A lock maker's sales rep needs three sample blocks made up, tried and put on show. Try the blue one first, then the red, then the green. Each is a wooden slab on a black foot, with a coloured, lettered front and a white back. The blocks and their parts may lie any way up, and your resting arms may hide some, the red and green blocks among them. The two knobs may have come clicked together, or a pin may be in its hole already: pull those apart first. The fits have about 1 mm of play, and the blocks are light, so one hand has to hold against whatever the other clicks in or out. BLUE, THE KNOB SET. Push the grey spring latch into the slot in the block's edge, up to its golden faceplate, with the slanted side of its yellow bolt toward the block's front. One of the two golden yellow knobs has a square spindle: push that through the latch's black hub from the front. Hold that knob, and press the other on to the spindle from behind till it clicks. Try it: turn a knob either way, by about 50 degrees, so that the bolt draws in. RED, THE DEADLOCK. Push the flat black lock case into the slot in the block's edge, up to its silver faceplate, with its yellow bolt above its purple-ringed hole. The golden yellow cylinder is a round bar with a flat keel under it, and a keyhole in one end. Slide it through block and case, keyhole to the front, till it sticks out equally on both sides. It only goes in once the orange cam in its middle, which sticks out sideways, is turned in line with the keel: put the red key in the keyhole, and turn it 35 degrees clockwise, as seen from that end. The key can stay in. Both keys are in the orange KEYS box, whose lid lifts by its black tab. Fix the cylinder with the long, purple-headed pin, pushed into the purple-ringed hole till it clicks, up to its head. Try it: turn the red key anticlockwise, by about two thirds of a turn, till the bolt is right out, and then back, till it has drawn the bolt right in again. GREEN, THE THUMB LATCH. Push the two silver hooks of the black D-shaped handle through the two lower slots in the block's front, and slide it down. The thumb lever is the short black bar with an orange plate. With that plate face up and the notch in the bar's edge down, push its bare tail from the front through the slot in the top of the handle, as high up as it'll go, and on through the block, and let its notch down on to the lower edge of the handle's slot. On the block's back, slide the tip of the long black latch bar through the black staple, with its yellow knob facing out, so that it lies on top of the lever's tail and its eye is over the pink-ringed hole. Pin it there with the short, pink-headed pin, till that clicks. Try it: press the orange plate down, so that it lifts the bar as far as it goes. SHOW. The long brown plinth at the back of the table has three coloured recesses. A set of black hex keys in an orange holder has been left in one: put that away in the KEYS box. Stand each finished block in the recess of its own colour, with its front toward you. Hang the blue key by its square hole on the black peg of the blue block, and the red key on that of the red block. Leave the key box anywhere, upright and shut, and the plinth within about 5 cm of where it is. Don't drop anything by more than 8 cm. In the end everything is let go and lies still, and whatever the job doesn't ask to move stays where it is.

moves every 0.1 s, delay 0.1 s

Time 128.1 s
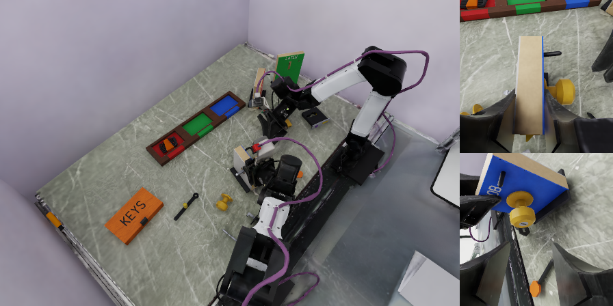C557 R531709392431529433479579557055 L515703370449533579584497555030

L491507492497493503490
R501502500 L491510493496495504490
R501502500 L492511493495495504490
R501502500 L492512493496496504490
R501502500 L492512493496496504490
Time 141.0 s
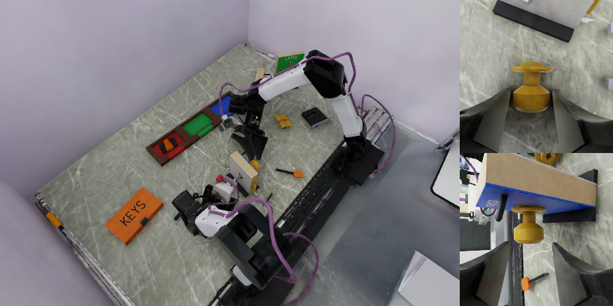C557 R521715381474528408464586536055 L497731348540558571587500450056

hold
L501500500501500499460
L501500500501500500460
L501500500501500500460
L501500500500500499461
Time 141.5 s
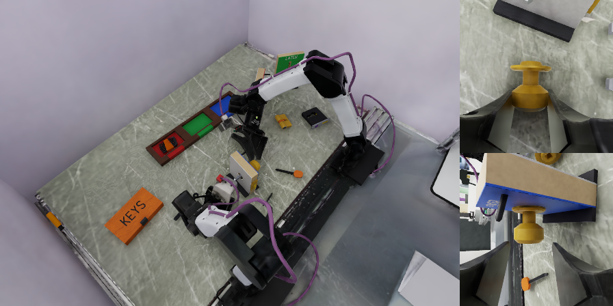C557 R521715381474528408464586536055 L497731348540558571587501450040

L501500500500500499461
L501500500500500499461
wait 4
L501496500
L501493499
L500485500501502501490
L500476501502503503490
L497471506505506508490
L492469513510510514490
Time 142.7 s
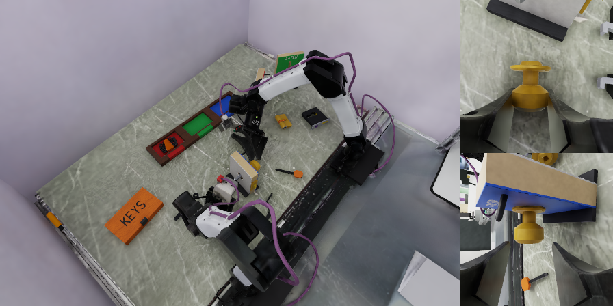C557 R521715381474528408464586536055 L499730347542558570587498450040

L490475517513514519490
L490481517513516522490
L489483517514516523490
L488483518514515524490
L486483517513512521490
